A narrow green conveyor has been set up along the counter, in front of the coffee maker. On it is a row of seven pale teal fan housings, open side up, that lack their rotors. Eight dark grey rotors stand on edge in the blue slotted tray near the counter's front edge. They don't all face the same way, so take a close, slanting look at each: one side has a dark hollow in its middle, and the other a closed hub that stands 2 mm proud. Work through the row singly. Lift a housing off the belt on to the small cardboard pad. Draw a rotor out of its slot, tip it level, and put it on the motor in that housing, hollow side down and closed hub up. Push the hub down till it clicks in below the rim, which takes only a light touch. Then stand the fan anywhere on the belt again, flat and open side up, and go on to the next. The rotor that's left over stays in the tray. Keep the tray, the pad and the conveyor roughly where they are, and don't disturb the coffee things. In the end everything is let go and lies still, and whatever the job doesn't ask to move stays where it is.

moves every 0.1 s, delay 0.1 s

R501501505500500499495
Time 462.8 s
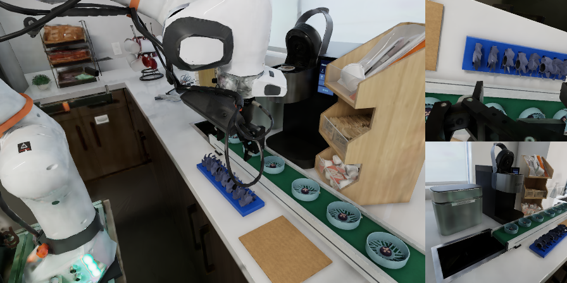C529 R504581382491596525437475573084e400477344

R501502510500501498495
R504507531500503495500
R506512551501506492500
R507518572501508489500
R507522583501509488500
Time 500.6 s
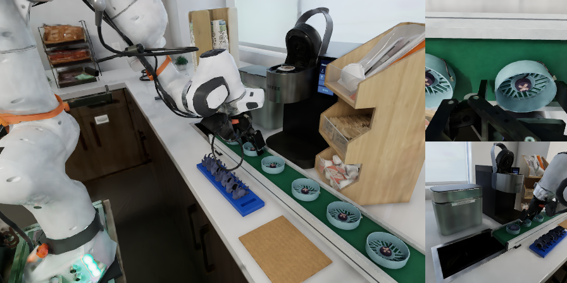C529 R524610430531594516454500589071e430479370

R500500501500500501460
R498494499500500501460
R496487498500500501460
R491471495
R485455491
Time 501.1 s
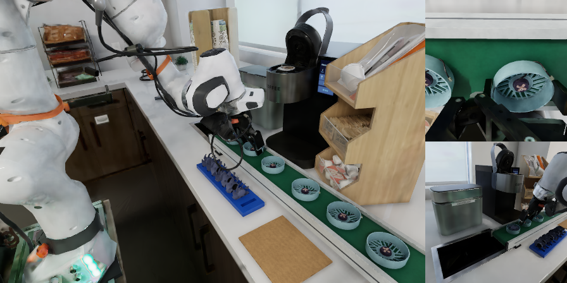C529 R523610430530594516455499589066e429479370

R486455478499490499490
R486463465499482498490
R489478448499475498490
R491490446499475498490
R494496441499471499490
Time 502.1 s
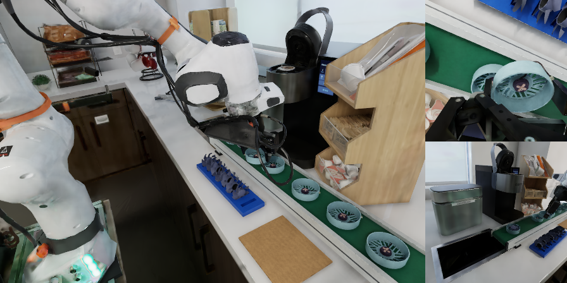C529 R522600401518595526418500558066e415475362

R499494448502468499490
R501494436503461499490
R505494421503454498490
R508496409502451498490
R511502405501449498490
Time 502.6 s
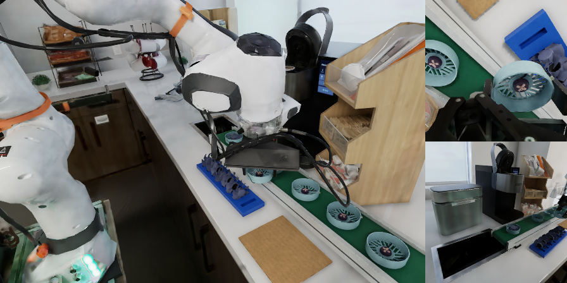C529 R520599377504594533401499516066e416476357

R512507406500448499490
R516526420499454498490
R519544433498460497490
R517554458499473498490
R514556477499482499490
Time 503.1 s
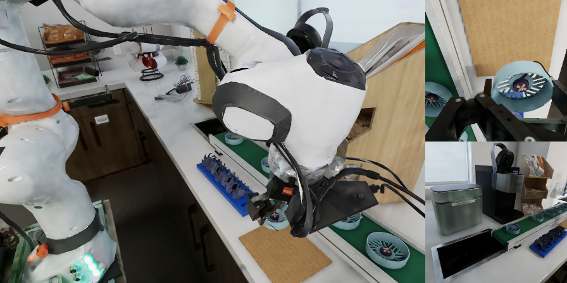C529 R522604346489594531407501463066e430479355

R511543490500490499490
R509528497501495498490
R507516500502497498490
R506510502503498498490
R506507503503499498490
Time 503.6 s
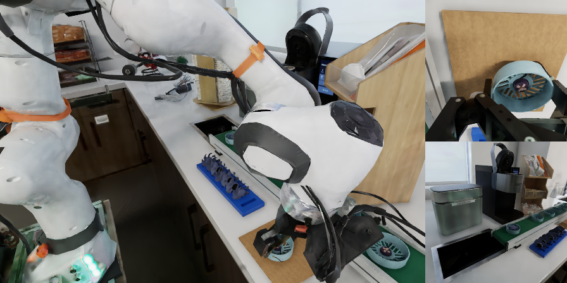C529 R522618341482594528412497453066e443484356

R506506503503499498490
R506504503502499497490
R507503503502499497490
R507501503502499497490
R507501503502499497490
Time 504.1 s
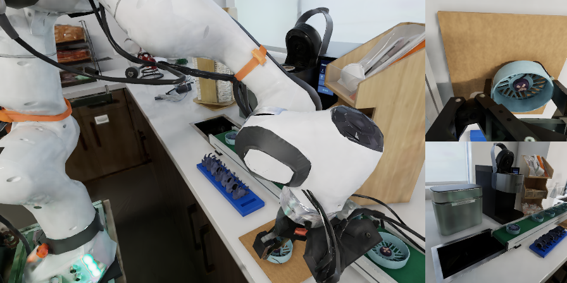C529 R522619341481594528412497453066e444485356

R507501503502499497490
R507502502502499497490
R505502501
R502502499
hold
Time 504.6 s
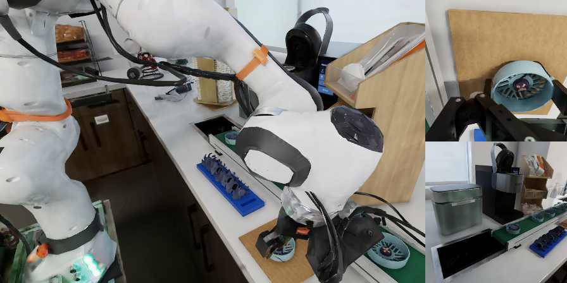C529 R523620342484594529412500452066e445485356

hold
hold
hold
hold
hold
R499501501500500501514
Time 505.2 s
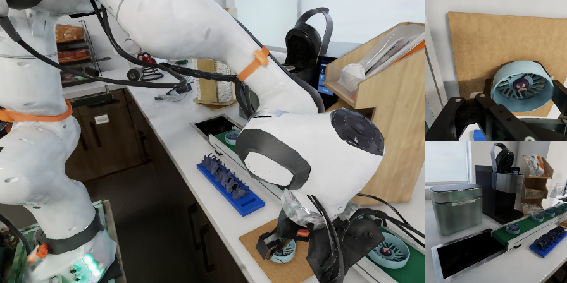C529 R523620342484594529413500452066e445485356

R498502501500500501514
R498502501500500501514
R499502500500501501507
hold
hold
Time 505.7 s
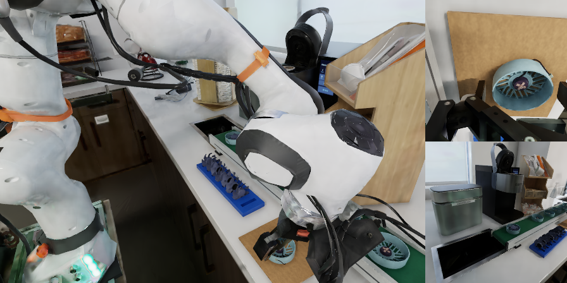C529 R523620342484594529413500452080e445485356

R499494500
R500487500
R499469501
R497453503
R489452519502501502500
R481458534502500503500
R470472556504500504491
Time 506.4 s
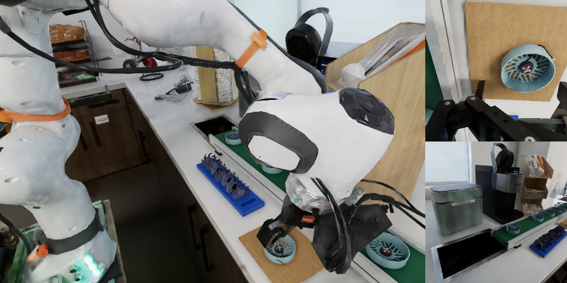C529 R525611345484593532412502452080e441483356

R461485574504500506491
R456493585505500506494
R454495589507501506500
R460496574506502505500
R466498557505502503500
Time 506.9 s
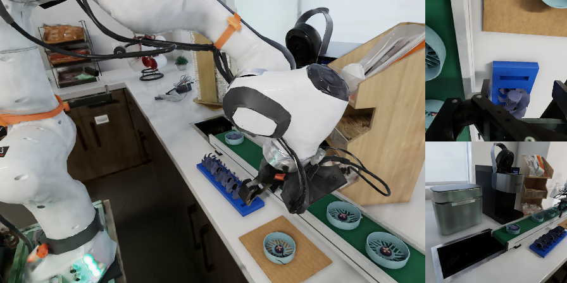C529 R516607372478590538413500450071e433480359

R476507532502503501500
R483516515501503500500
R488523505
R491527501
R494524501
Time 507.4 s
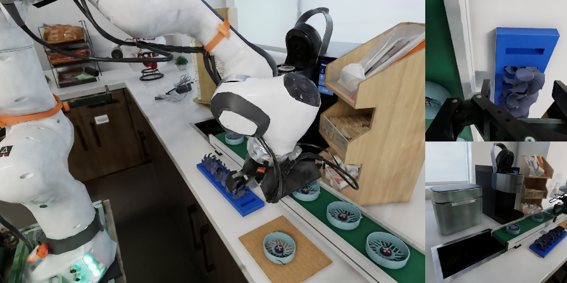C529 R510611384477588542412500452071e432479361

R495519501
R496511502
R496505502
R496502502
R496501502
